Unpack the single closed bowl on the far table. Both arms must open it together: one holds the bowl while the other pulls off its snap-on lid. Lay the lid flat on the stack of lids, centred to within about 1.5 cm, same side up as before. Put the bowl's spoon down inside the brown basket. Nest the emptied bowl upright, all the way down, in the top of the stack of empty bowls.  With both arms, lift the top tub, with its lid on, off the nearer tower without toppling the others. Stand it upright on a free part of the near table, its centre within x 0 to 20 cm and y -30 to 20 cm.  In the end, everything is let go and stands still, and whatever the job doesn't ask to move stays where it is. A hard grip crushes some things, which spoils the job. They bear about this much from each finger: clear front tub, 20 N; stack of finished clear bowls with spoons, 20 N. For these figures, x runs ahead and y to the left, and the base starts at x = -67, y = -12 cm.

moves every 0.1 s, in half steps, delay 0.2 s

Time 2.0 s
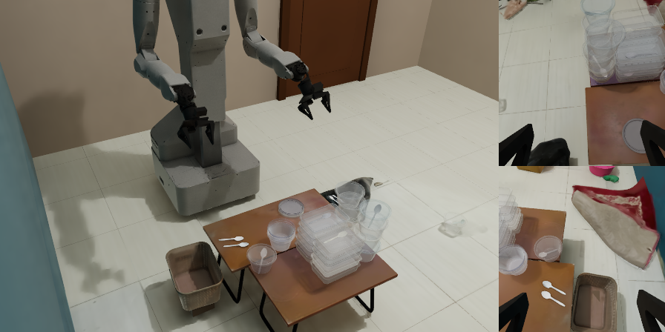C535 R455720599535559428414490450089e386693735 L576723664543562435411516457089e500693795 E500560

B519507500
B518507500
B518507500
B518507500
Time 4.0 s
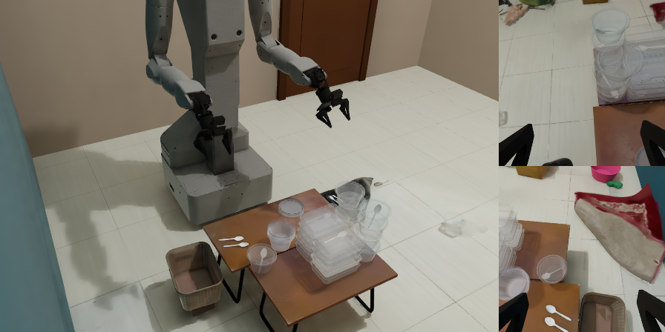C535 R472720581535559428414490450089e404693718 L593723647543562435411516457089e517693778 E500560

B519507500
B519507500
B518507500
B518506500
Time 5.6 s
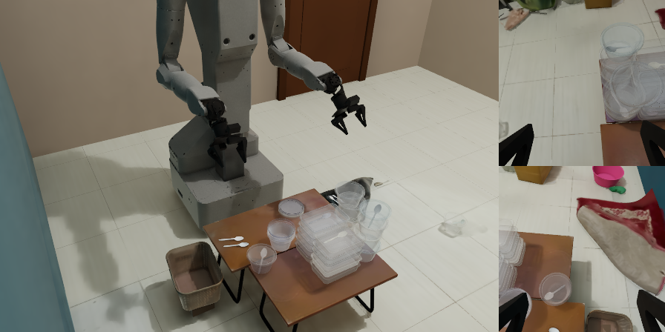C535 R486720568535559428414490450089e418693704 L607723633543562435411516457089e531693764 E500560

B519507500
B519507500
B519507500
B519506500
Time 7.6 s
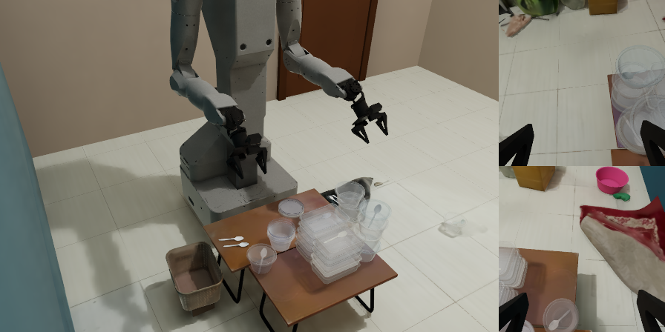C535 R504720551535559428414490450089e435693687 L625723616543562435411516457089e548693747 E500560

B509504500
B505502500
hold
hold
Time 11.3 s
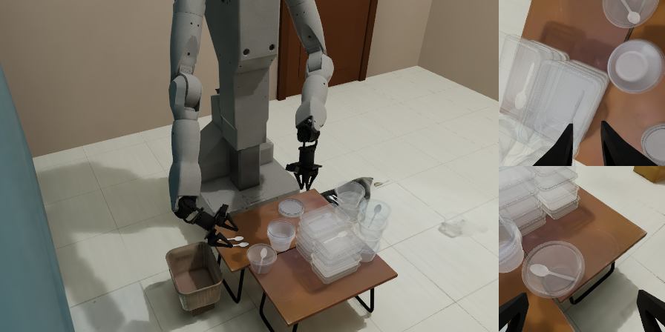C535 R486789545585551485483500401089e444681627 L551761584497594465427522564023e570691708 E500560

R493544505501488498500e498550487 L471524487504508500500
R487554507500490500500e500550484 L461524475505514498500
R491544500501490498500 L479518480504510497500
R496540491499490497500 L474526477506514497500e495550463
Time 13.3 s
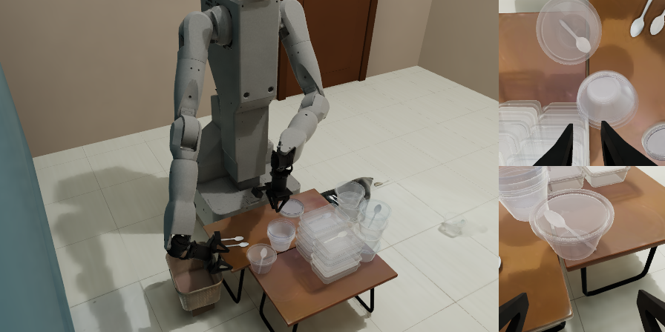C535 R480818547587546517519502402089e443718616 L521778573493599490458506591023e564725679 E500560

R499536493500492496500 L480524482504510497500e486542472
R500544496500490496500 L468532479504514497500e474538464
R517542507499498497500 L462552482505518498500
R534538518499506497500 L467578485507522495500
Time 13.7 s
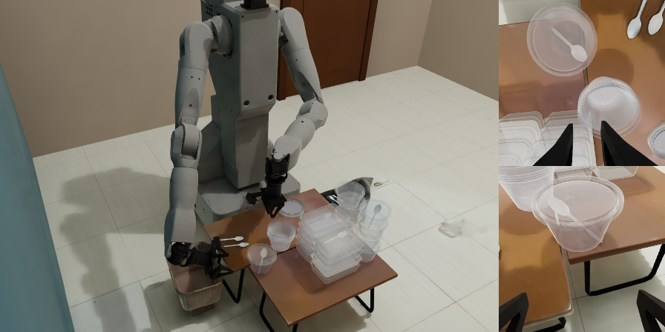C535 R480823548587544523525502403089e443725615 L518782570494600494465504594023e561729673 E500560

R543530530501510498500 L473572483506520494500
R538518531e505514532 L477542492504514497500
R532508533503504499500e450558585 L481526497503510499500
R525502525500506500500 L489528494501510498500
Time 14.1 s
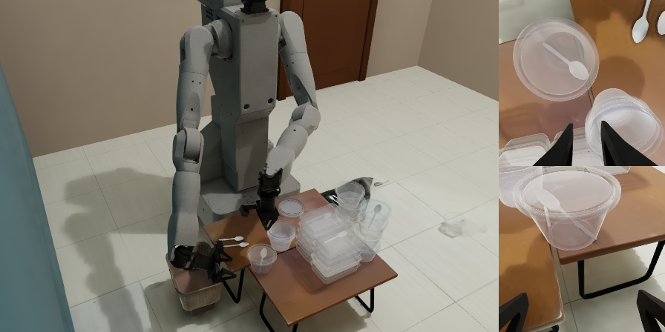C535 R488828549589542517519500402089e442732620 L513797567498600499479501598023e553730669 E500560

R517504527500508500500e435556583 L498534495502508496500e490486485
R511508531502508501500e449540566 L496526498501508498500e496486486
R507510529 L498514495501506498500
R505504516501504503500 L500508491499504497500
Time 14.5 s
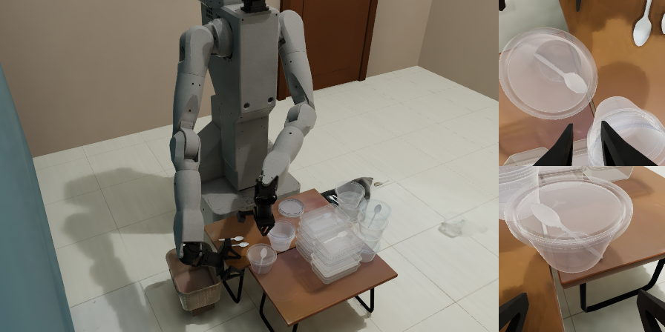C535 R492830553590542513514500401089e437739630 L512804567499600500485500599023e549728667 E500560

R513494505 L497508494
R513494505498502499500 L495510497500504500500
R507500508500504500500 L496512498500506500500
R508502511 L496512498
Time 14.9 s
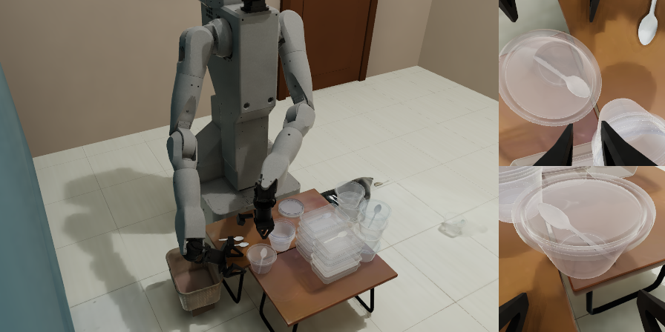C535 R494829554590543511512500401089e433742635 L512806566500600500488500599023e548727666 E500560

R504504514 L496506500e501488489
R503500506 L494500499e505488491
L502494496
L506490492
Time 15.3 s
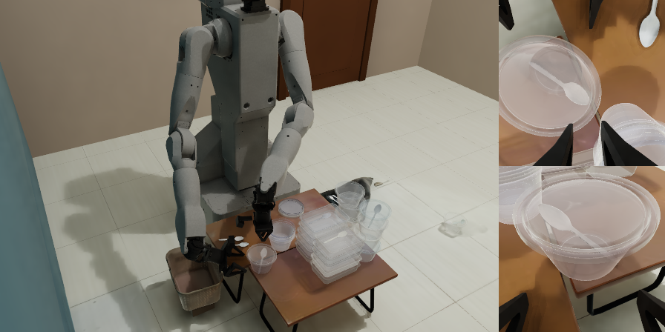C535 R494830555590543510511500401089e433743637 L510808567499600500490500600023e547727665 E500560

L504494497
L503496499
L503498499
hold
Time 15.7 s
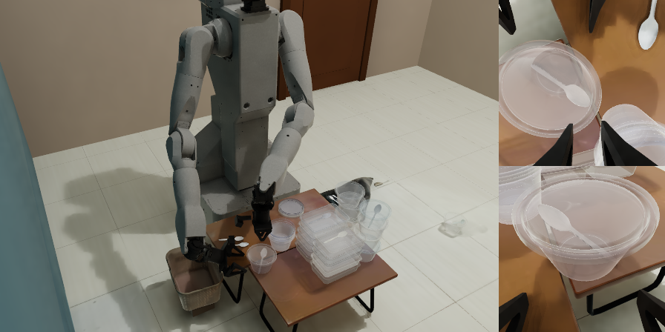C535 R495830555590543510511500401089e433743637 L511808566500600500490500599023e548726665 E500560

L501496498
L501496498
hold
L500496500
L498494499
L500496500
hold
R513504500 L496510507501502498500
R530510500503502499500 L494526515
R538510500 L491534518
R547498498 L487534520
R534492496 L485522515
R523492494 L486516509
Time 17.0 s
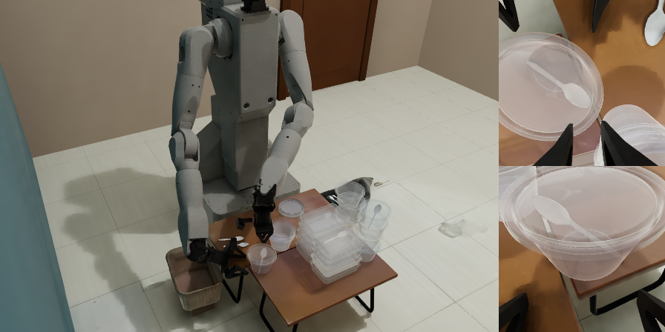C535 R499833556590543509509502400089e437743636 L512813568501600499489501599023e547727666 E500560

R519496499 L491512504
R520496501 L492512502e497490494
R513494498 L492506502e500488491
R516494500 L495504502
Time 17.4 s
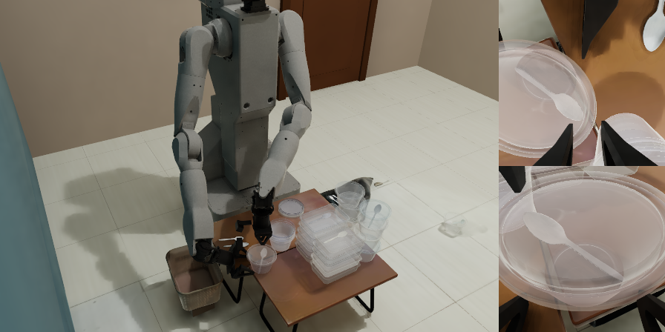C535 R502833555590543509509501400089e439742635 L511817569501600499489501599023e545727666 E500560

R519494499 L498500495
R522492498 L495504497
R521492500 L490508502
R513494500 L490504502
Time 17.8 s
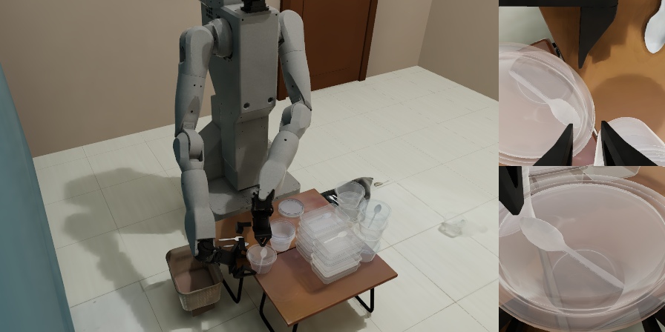C535 R505833556590543509509501400089e440743635 L511818569502600500490501599023e545727665 E500560

R507494499 L490498502
R504494497 L493496501
R504494497 L495498502
R504492497 L494498503
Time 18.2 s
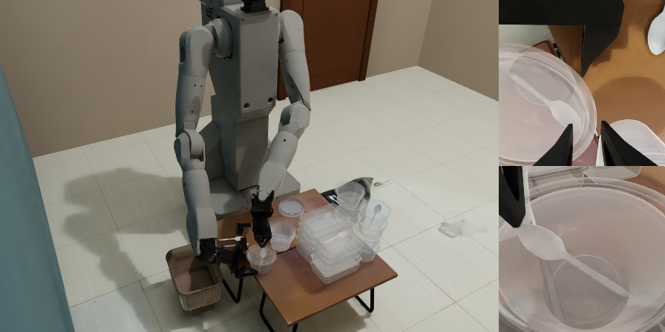C535 R506833556590543509509501400089e441743635 L511819569502600500490501599023e544727665 E500560

R504492497 L494498503
R503496499 L495496502
L497496501
R503496499
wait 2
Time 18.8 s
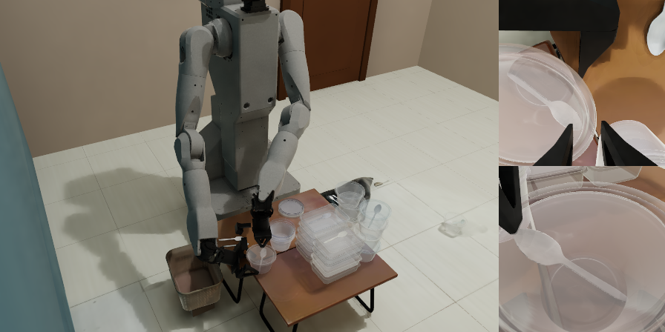C535 R507832555590543509510501400089e441742635 L511819569501600500490500599023e544727665 E500560

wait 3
R500496500
R500496500
R500496500500500500490
R500496500500500500490
R500496500500500500494
hold
hold
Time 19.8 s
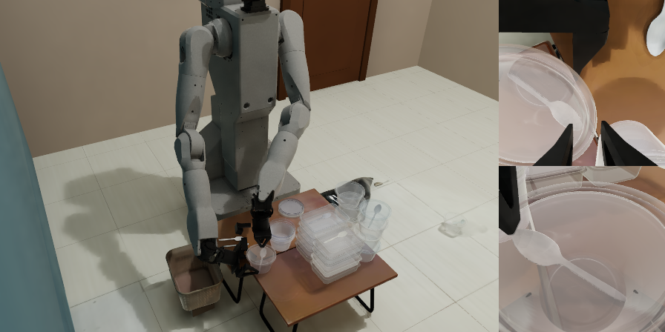C535 R507832555590543509509501400081e441742635 L511819569501600500490500599023e544727665 E500560

hold
L500498500500500500483
L500498500500500500483
L500496500500500500493
L503498499
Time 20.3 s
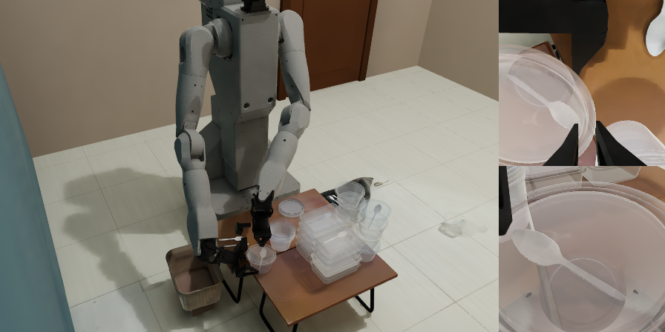C535 R507832555590543509509501400081e441742635 L510819569500600500490500600008e544727665 E500560

L504498497
L503498499
L503498499
L503498499
L503496499
L503496499
L501496498
L498496499
hold
hold
L501496498
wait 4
L502490501
L504480500
L502472501
L504468502
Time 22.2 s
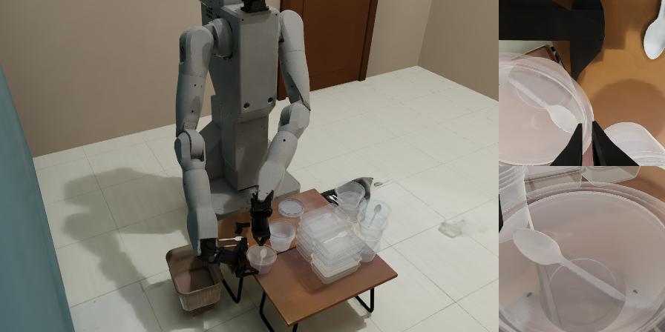C535 R507832556590543509509502400081e441742635 L509818569500600500490500600008e544727665 E500560

L499450506
L493434510
R498498499500500500510 L490426515
R498498499500500500510 L488424518
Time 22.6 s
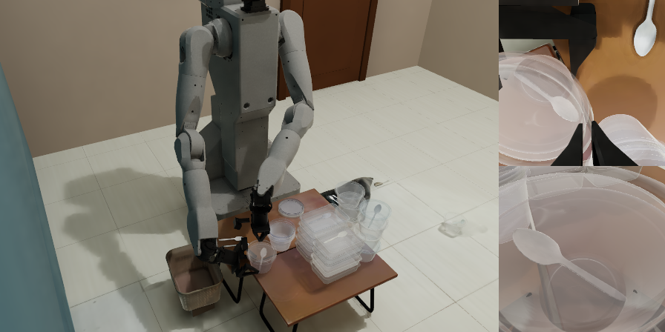C535 R507832556590543509510501400081e441742635 L508810570500600500490500599007e550727666 E500560

R500498500500500500507 L494450515e538488500
R475490496 L506464531e552496512
R447486492 L515464553502504501500
R455488494 L519470546
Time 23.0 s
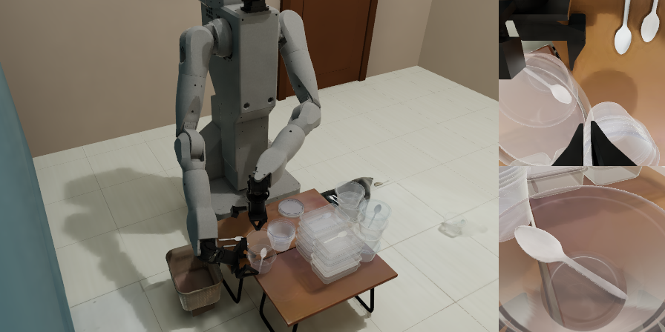C535 R507832556590543510510502401089e440742635 L506800573501600499491501600006e559727668 E500560

R445482493497494510500 L532492551
R450466500494486515500 L532502563503502499500
R462462495494486511500 L521500563
R470462497494486515500 L531504564503504499500
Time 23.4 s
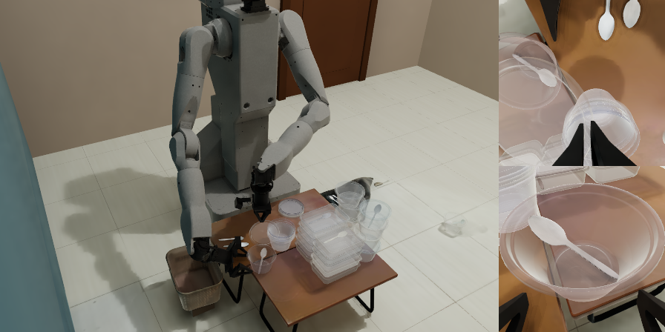C535 R498826555587547514516499401089e432742636 L511796584500600498493502600006e570729674 E500560

R483460502496482520500 L534500568
R495458502494482515500 L529498561
R492462498493482517460 L530504563504504500500
R494460499492478519460 L531502569504504500500
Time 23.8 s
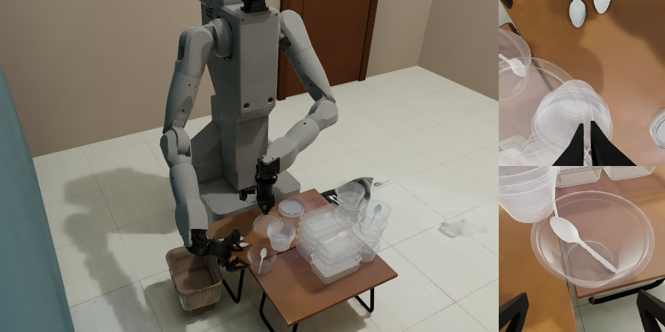C535 R495820555580556521526499403089e425742637 L516796593501600498495502600006e579731682 E500560

R496460495492482514460 L523496562
R499464488491484513465 L531502564503502499500e535510553
R503472495489478517481 L532500567503504499500e539508559
R506476497491480513494 L523502564504504502500
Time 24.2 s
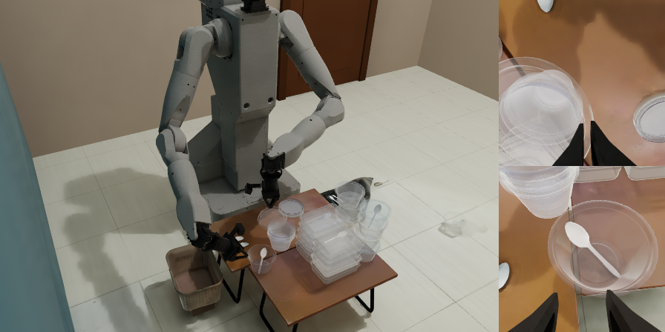C535 R494815555570565528539498408027e422740635 L522797603502600498497502600006e587732690 E500560

R510474490490482510500 L527502564504504500500
R509478491488478514500 L530500571
R508482493490482510500 L526498561502504501500
R514480491489482508500 L532502564
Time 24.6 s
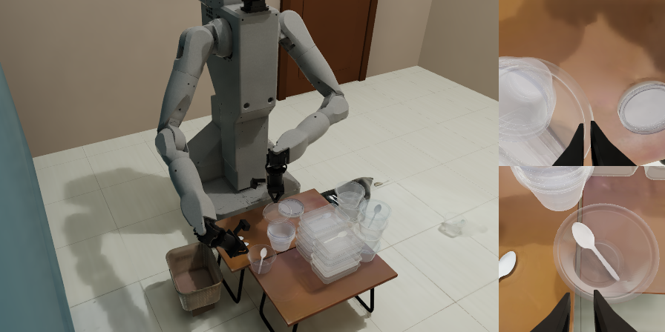C535 R496813556558574533553498415019e422738631 L526797615501600498500502600006e594733700 E500560

R513486493487476511500 L531500569504504500500
R512488495490480510500 L525498563
R519484490488482510500 L528500562503504499500e528496558
R519488494487476511500 L529500570e528496567
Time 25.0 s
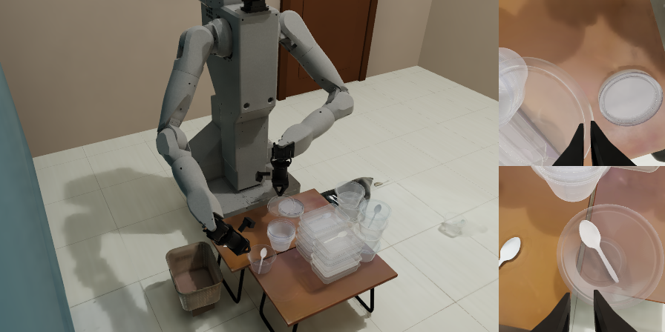C535 R498811556547581535564496424019e424736628 L532798626501600499501501600006e601733710 E500560

R516488495489480508500 L522500566504504502500
R521486491489480508500 L530502568504504500500
R522492493488476510500 L531500569504504502500
R522492496489480508500 L524496561
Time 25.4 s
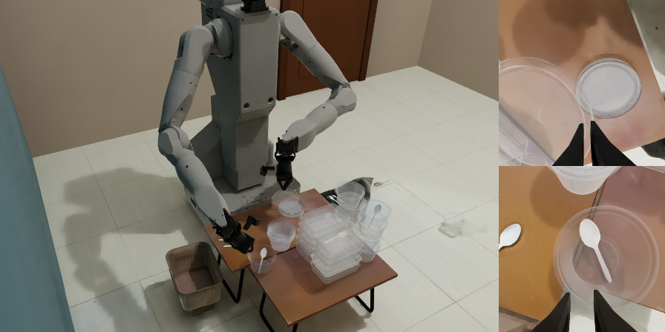C535 R500810554536587534575495434019e426734625 L537799637501600499504501600006e606732720 E500560

R523490494487480507500e513482480 L527510564504504500500
R518496496486476509500e512480477 L528518567
R515492492489480508500 L519516558e507496558
R518486487489482508500 L517536552e496504554
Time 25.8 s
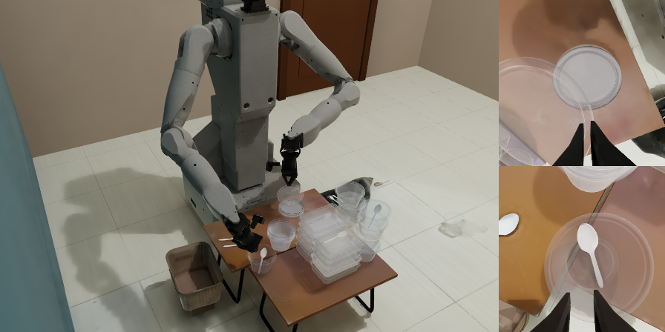C535 R505812556524591533586496448019e430732622 L543800646501600498506502600006e610730730 E500560

R518488487488480510500 L511546540
R520492492489480508500 L505548537
R516494500494488503500 L502526526
R512494499496492503500 L504520518
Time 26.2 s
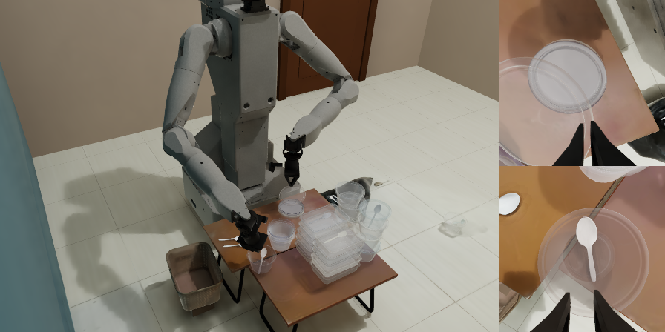C535 R506810553515595528591498459019e432730619 L546808653501600498507502600006e610730737 E500560

R508496498495490504500 L501522514
R509494496494490503500 L500522513
R511492497496492503500 L497520514
R507494499496494503500 L495514513
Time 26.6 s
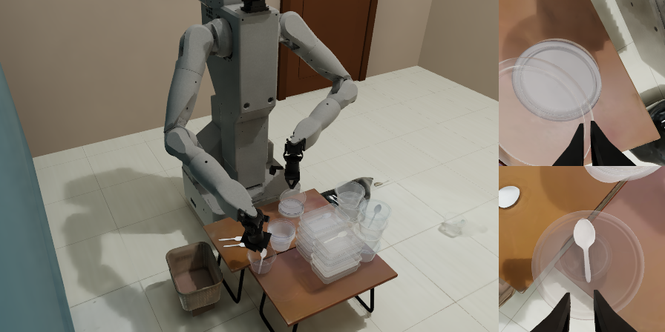C535 R508811553510596525594499465019e434730619 L548813655502600498506502600006e609731739 E500560

R508494498496494503500 L496512512
R505496498496494503500e501488489 L494510511e489506512
R508494498497494501500e502486488 L493510512e487506511
R506492494497494501500 L492510511
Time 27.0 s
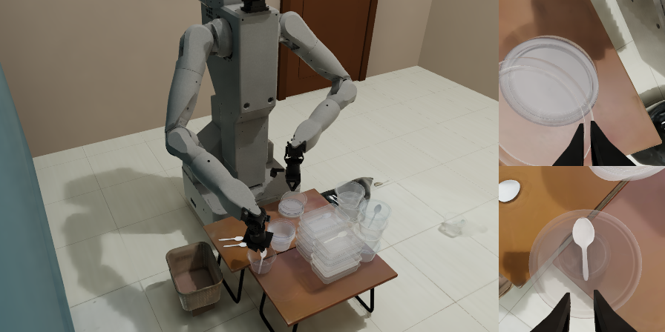C535 R509811553507597524595501470019e435730618 L548817656502600499506501600006e609732741 E500560

R505492496 L493504510
R503492495 L493498505
R500494496 L491496504
R499496497 L491496504
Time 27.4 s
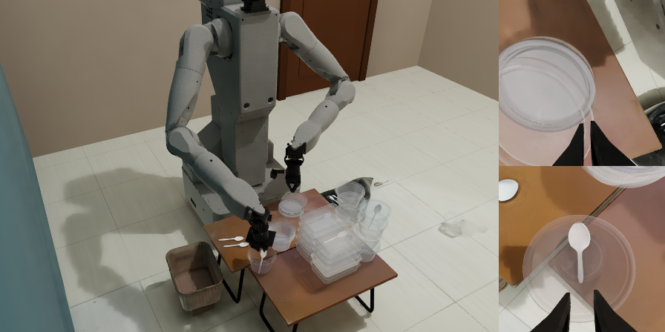C535 R511811554506597523596500473019e436729617 L549818657501600499506501600006e607733742 E500560

R498496499 L494496503
R499496497 L495496504
R501496498 L498496504
R500496500
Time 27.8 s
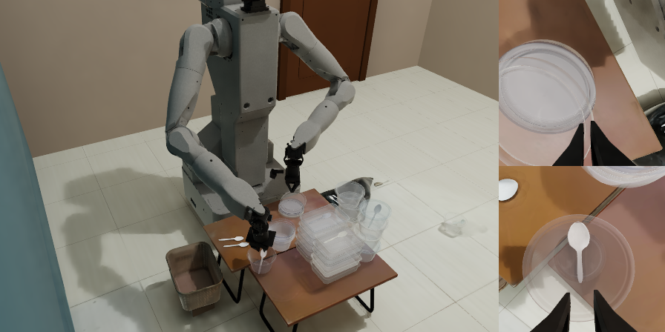C535 R511811553506597523596500473019e436729617 L548818657501600499506501600006e607733742 E500560

R500496500
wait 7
R498514504 L499504502490502510500
R495528504 L498512504482502522500
R494540506501498503500 L504522518481500526500
R501544512 L513528527483498523500
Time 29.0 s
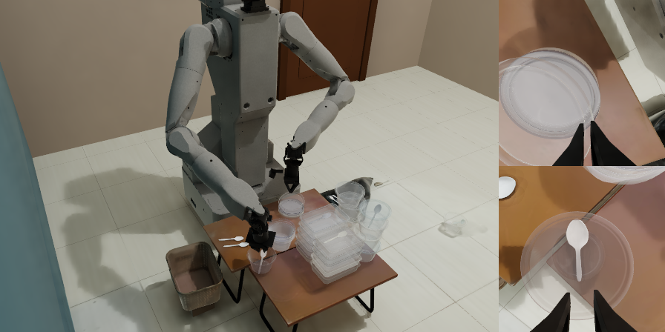C535 R510812552507597522596500472019e436729617 L545818654492599491508510599006e607733746 E500560

R508544515 L507528522485498519500
R508542515 L502526517488500518500
R504542514 L503524511493500510500
R502544513 L506520506
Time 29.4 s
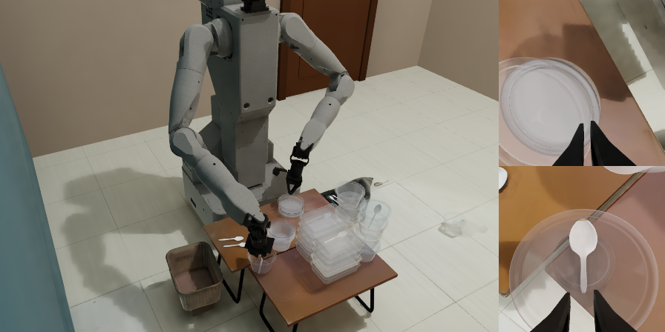C535 R510821554506597523596500473019e440730618 L546824658477595480505522597006e608731755 E500560

R505534512 L504516500
R504522509 L503516495
R505516507 L498508495
R501516507 L496502495
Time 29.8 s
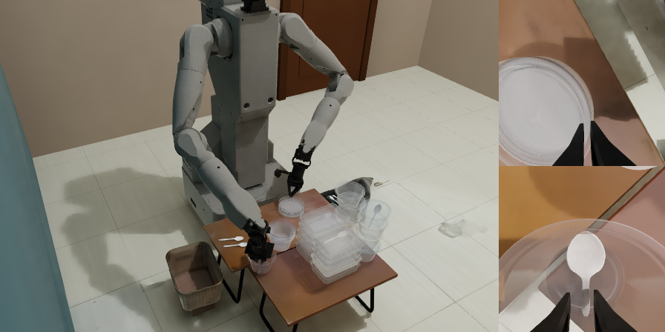C535 R510829556506597523596501473019e443731619 L547828659477595479504522597006e608731757 E500560

R500510504 L499474497500500500512
L499454497500500500512
L499448497499500502508
R502496501500500500481 L510458498
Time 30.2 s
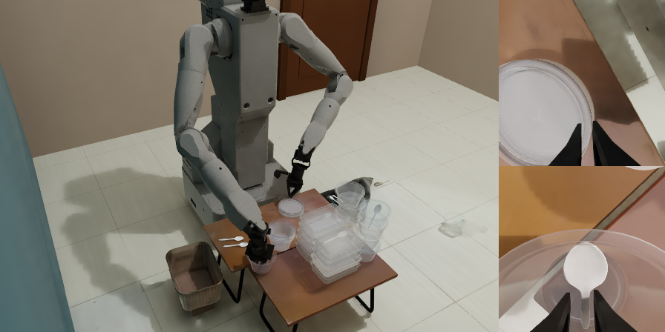C535 R510831557506597523596501473019e444732620 L544825659475595480505522597016e608731757 E500560

R501498503500500500481e498490492 L513466498
R501498503500500500493e498490492 L509472496
R498496499500500500493 L505474496
R498496499500500500493 L506478497
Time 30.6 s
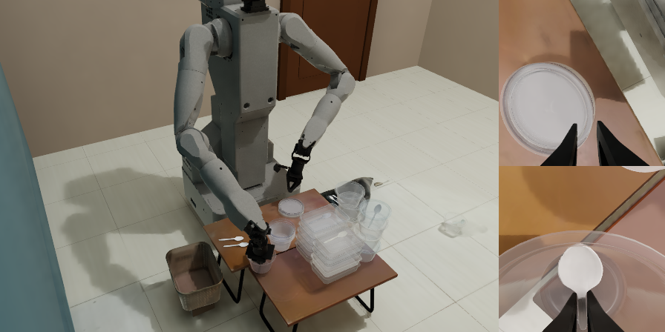C535 R511831557505597523597501474009e444731619 L545819660475595480505522597016e610729758 E500560

L508480498
L507480495
L506478494
L505482496
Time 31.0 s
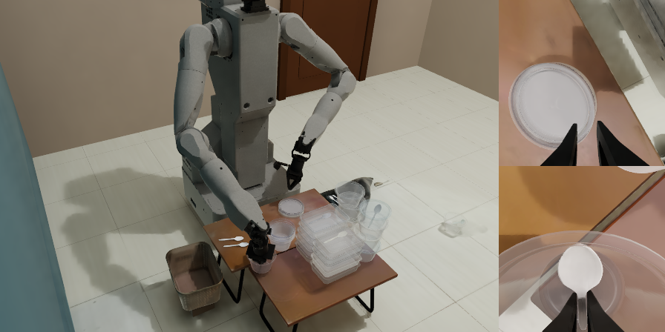C535 R511831557505597523597501474009e444731619 L545816660475595480505522597016e611728759 E500560

L506490497
L508496498
L506496497
L505494498
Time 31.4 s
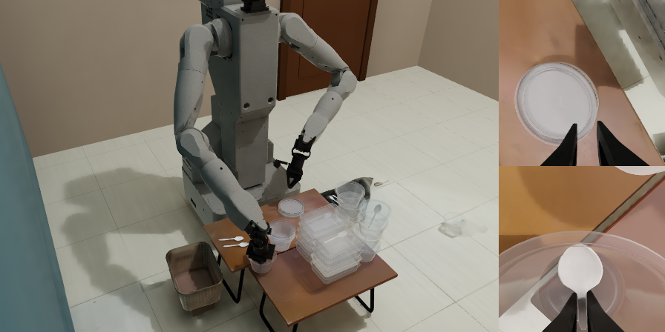C535 R511831557505597523597501474009e444731619 L545814659475595480505522597016e611727759 E500560

L506494497
L505496498
L504496497
hold
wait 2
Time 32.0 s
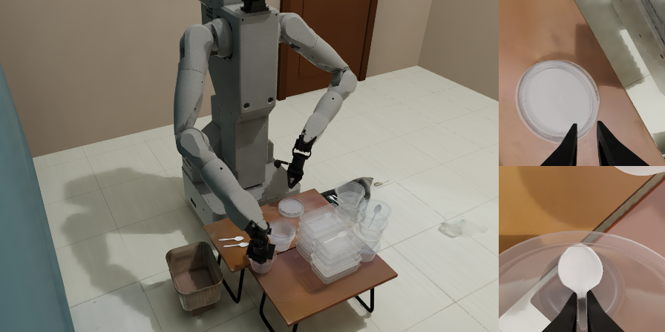C535 R511831557506597523597501474009e443731619 L546814659475595479505522597016e612727759 E500560

R499474497
R498450495500502500493
R496430491500512500493
R490422488500524500493
R488434493500524500493
R478442502499528502493 L493490483
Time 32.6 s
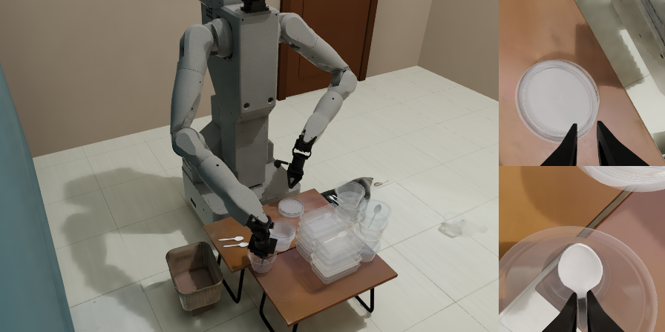C535 R513819556508597523594500466009e438730618 L546814659475595479504522597016e612727758 E500560

R474440506499534502493 L486484467
R457458513498538504493 L475474444
R441478514497538505493 L464468431
R452496513500522504493 L473476449
